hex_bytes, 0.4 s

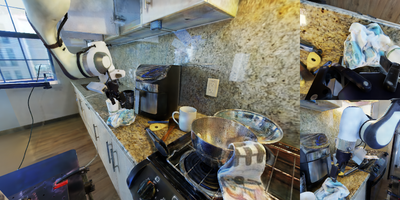R -186 262 643, 16 97 20, -77 0 64, 86. Camera 386, 0 33 94, 100 0 0

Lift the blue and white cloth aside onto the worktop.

800800800800800800000
